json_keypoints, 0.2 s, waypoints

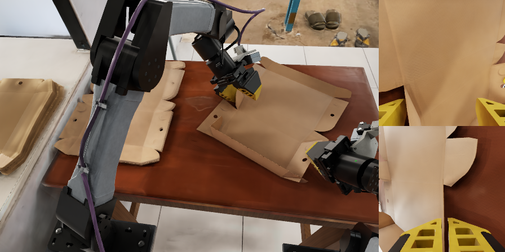R 224 -191 31, 62 44 -65, -34 -60 -73, 1. L 378 -44 35, -28 -63 -73, -40 -61 68, 59. Camera -84 -4 542, 57 15 -81, 15 -99 -8
{"right": {"points": [149.6, -243.2, 108.8, 227.7, -184.2, 38.5, 220.4, -197.0, 22.9]}, "left": {"points": [411.1, 31.0, 122.1, 361.8, -68.4, 61.7, 393.7, -20.0, 7.8]}}

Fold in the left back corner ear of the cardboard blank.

{"right": {"points": [149.6, -243.2, 108.8, 227.4, -184.6, 38.0, 220.6, -196.5, 23.5]}, "left": {"points": [410.5, 28.2, 150.5, 364.8, -72.8, 89.8, 400.5, -25.6, 36.6]}}
